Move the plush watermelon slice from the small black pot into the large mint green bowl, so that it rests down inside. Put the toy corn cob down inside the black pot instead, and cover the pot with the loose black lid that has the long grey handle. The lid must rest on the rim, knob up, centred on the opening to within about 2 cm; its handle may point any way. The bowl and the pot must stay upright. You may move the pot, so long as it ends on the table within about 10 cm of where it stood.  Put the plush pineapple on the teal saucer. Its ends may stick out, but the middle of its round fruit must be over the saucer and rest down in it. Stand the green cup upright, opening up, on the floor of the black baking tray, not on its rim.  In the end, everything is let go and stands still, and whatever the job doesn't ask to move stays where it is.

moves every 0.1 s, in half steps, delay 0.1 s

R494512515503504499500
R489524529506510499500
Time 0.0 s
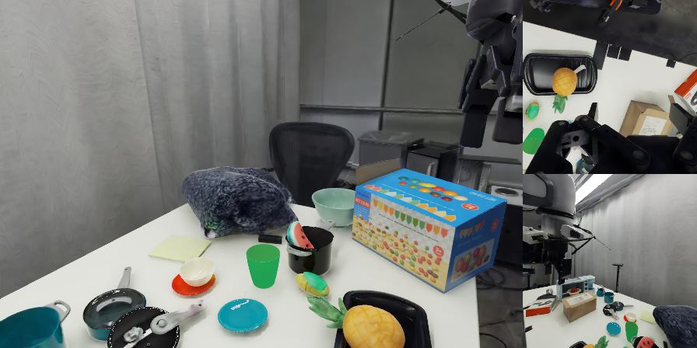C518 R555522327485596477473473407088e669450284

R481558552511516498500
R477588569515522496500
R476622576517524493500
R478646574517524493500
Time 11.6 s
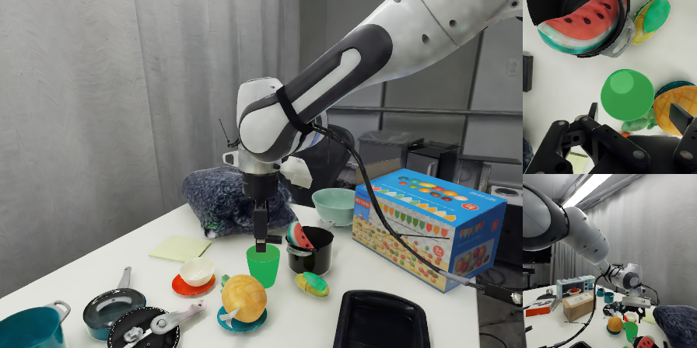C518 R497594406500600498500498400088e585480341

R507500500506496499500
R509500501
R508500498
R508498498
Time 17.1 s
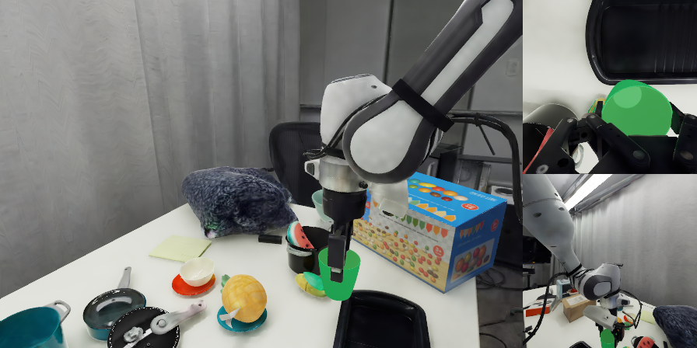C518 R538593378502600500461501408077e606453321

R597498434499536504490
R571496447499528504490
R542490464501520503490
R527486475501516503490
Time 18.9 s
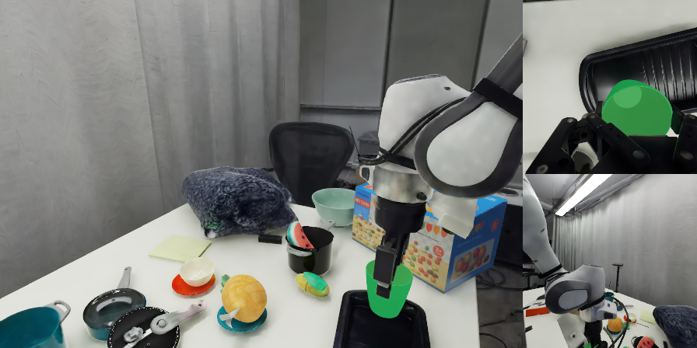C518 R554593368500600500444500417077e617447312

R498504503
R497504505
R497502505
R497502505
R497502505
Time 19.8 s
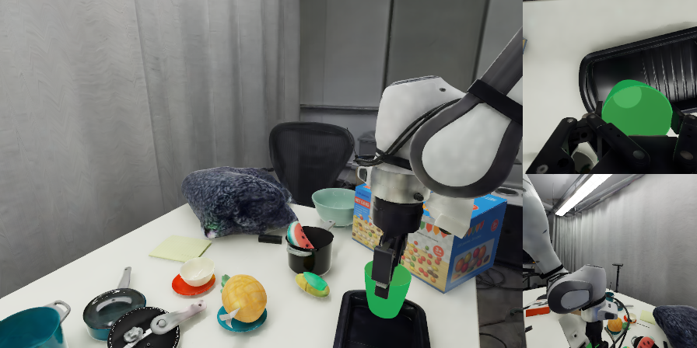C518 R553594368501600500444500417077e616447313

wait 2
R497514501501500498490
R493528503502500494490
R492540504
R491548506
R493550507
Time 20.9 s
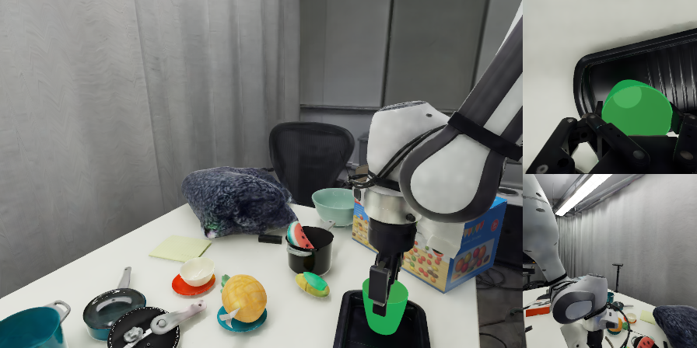C518 R553603368504600498444501417077e609451319

R493518507
R493508507506500502514
R492502504506500502512
R494500505506500502512
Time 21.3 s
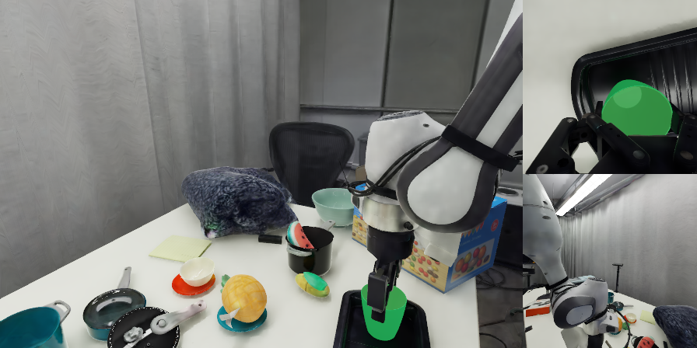C518 R553606369504600498444501417079e607452320

R495500504506500502506
R500482500
R505462493
R507448493502504501500
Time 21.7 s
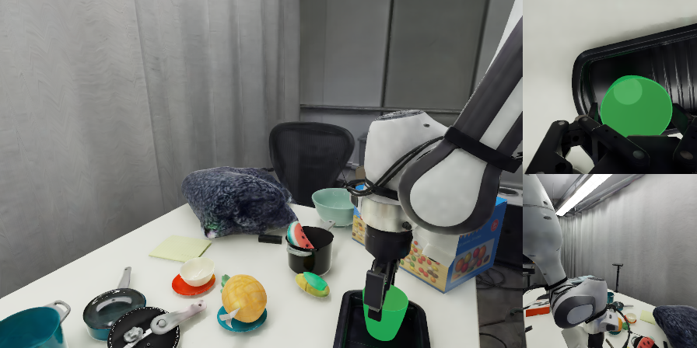C518 R552605369504600500445502417088e607452320

R509436494501506503500
R502428511504514505500
R493424527507520507500
R473422559510528510492
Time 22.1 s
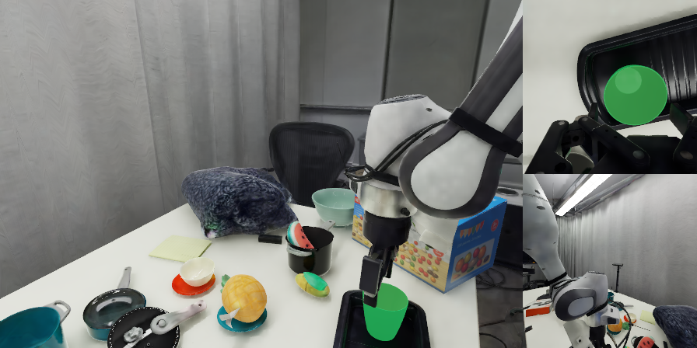C518 R550599372501600503441503419088e610450318

R455424586512530511492
R437432612512530511491
R427442627510530510500
R420460637510528510495
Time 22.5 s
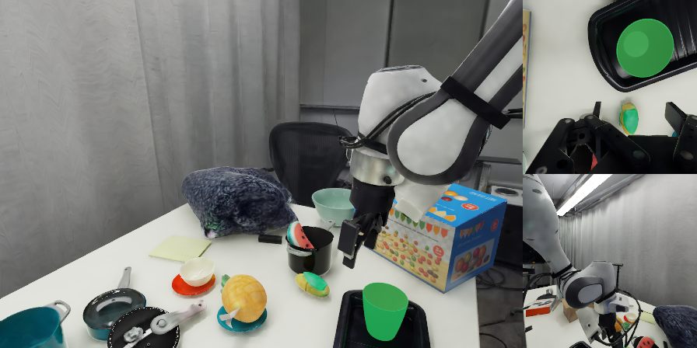C518 R543587385494599511429503429079e612449317

R415476643509528508500
R411494645509530508494
R410504647509532508500
R418518633509532511495
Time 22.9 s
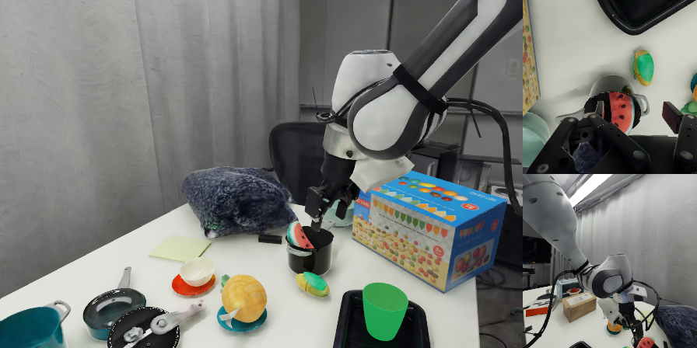C518 R531581406489598519420503441073e606454323

R424526617509532511500
R441528585508526510500
R453526560506520509500
R469518534504512505500
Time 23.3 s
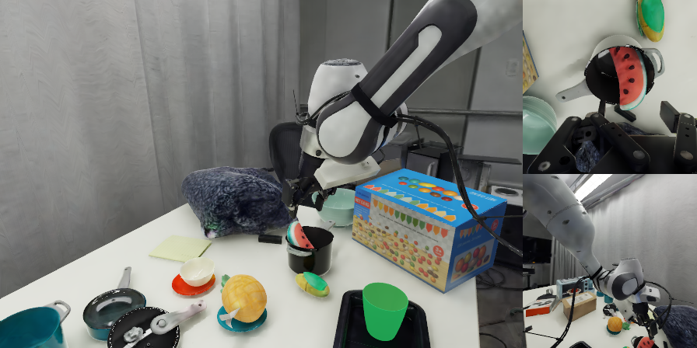C518 R523583421488596526412502452070e598461330

R482508519501508503500
R489500509
R494496505
R496498502
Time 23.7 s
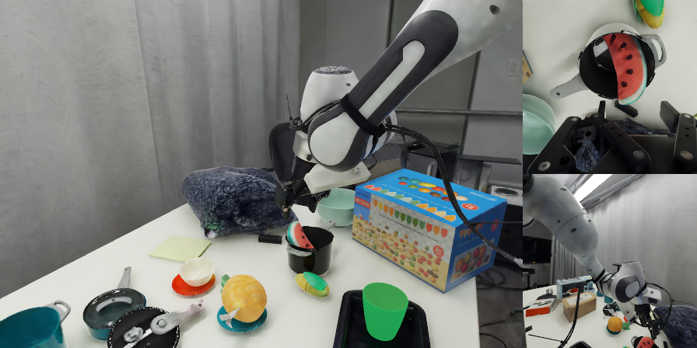C518 R520585425488595528410501456070e594465332

hold
hold
hold
hold
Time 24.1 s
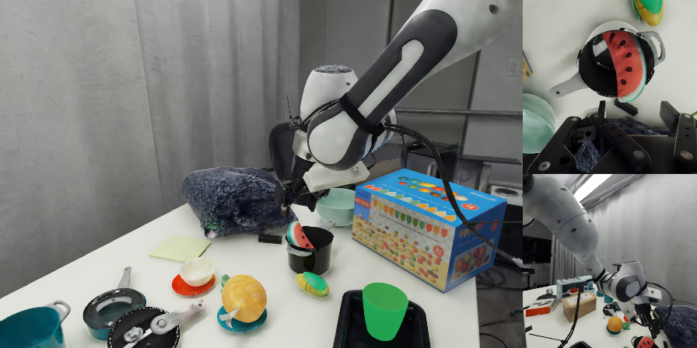C518 R519585426487595528410501457070e594465332

hold
hold
hold
hold
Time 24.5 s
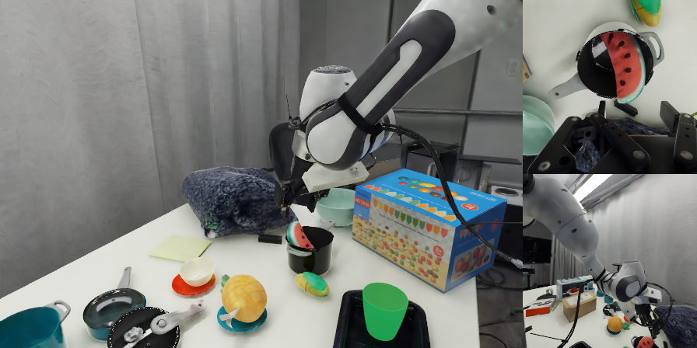C518 R519585426487595528409500458070e594465332

hold
R498514503500494500500
R495530507500492500500
R493544507500490500500
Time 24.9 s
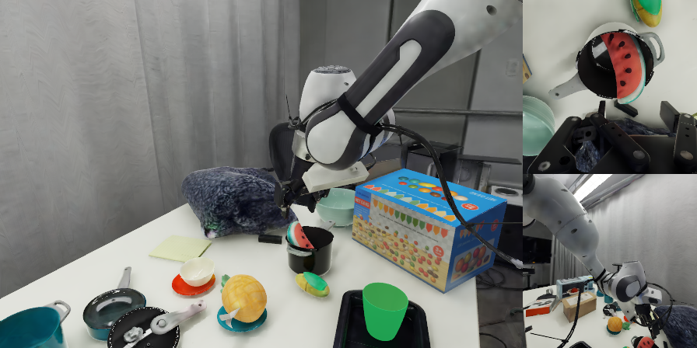C518 R519586425488595527410501457070e593465332

R490552510502490501500
R490552510502492504500
R489548509502494504500
R490542508501494506500
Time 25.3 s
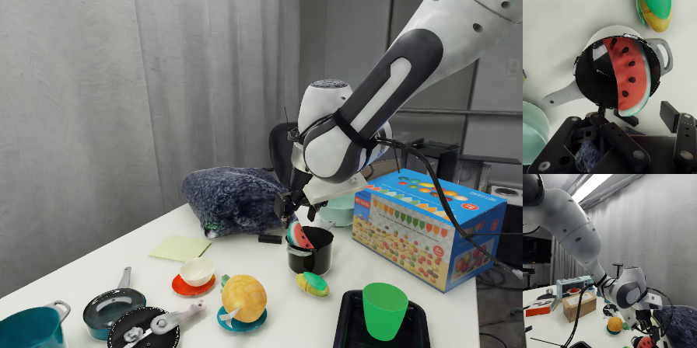C518 R519593426489596526411502454070e591469334

R488534506501496506500
R490520508501496506500
R491510506503496507500
R489502505503496507460
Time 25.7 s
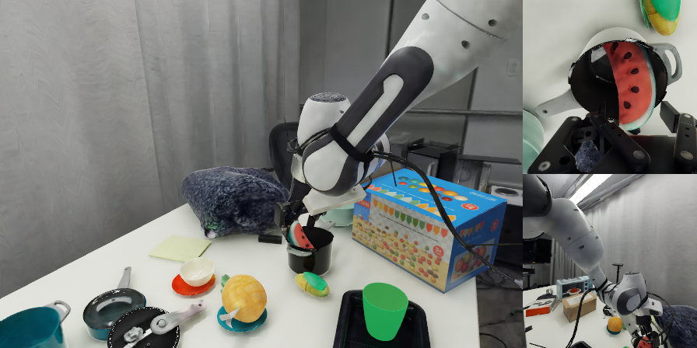C518 R519598426489596526411502454070e589472336

R491498503501498506460
R492498502501498506460
R494500501501498506460
R501482498501498503460
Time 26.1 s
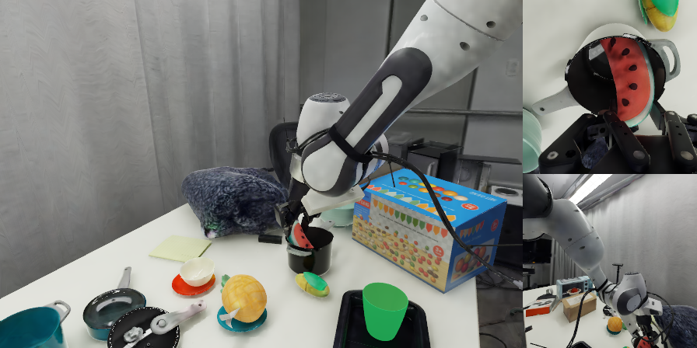C518 R518598427487595527411501453042e589472336

R508464496499498502462
R508426491500498500462
R509390484500498500462
R513370477
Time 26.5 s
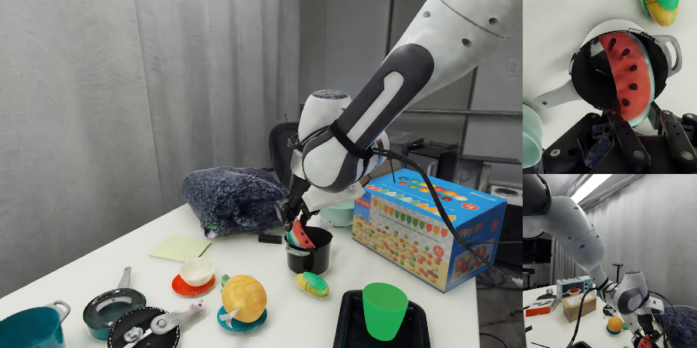C518 R518594428486595528412500453038e591470336

R518364474
R525384481496488495490
R531408490497476491490
R528430527495456487490
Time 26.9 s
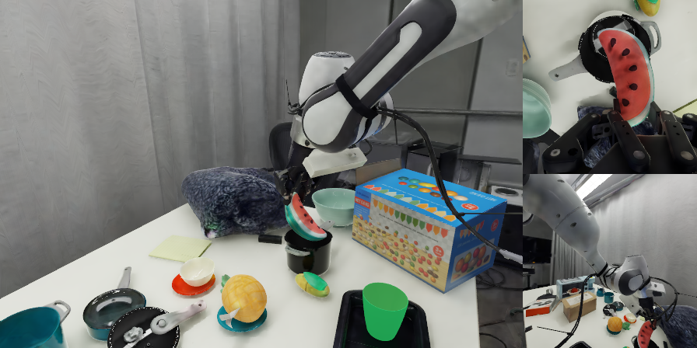C518 R517577428484595527413500450038e596464332

R519442560493440483490
R501464603491428482490
R485482638492422480490
R491508647492418480490
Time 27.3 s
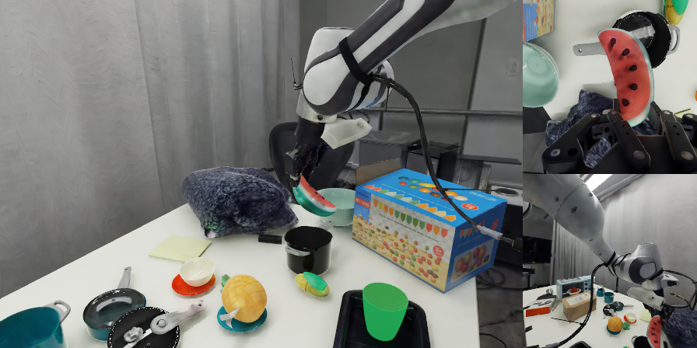C518 R522568436486597520433505426038e600464336

R499528645492416480490
R537536626492414480490
R570532607494414481490
R600530591494416481490
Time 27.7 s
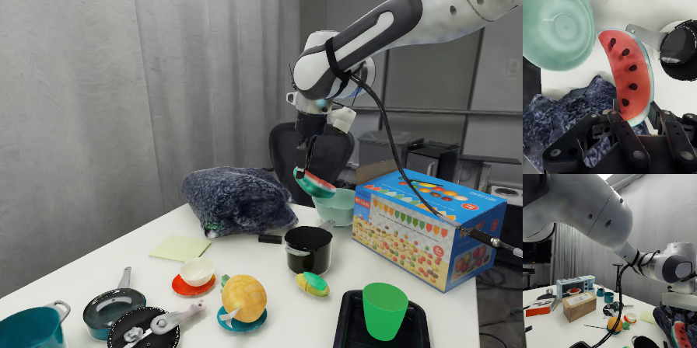C518 R527571455489599510471506404038e599478351

R618524582494418481490
R601522575496426481490
R577524568498434482490
R541522553500452486490
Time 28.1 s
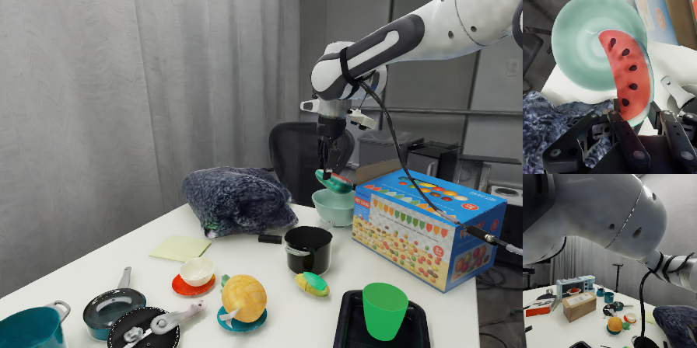C518 R545576467494600503512503401038e604488361

R516518540501466488490
R500510524501480491490
R494500515503490492490
R495494511502494494490
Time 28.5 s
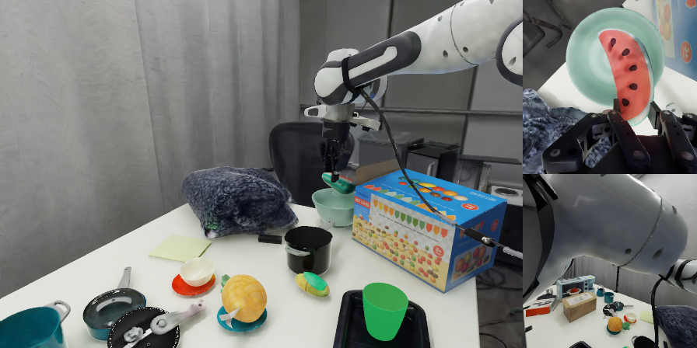C518 R549579472497600501530502405038e604496365

R498490506502498494490
R499490504502498494490
R501492503502500494490
R499494502
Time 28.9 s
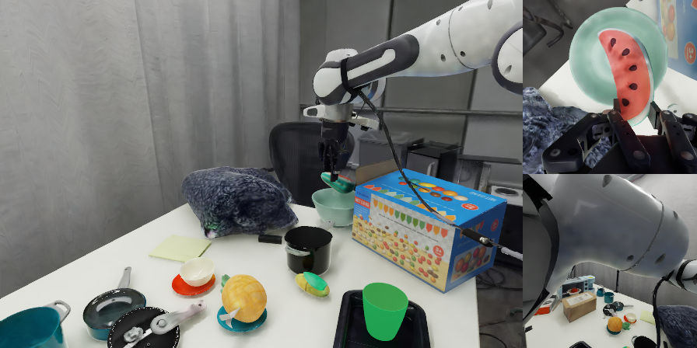C518 R549579473497600501531502405038e604498366

R497496501
hold
hold
hold
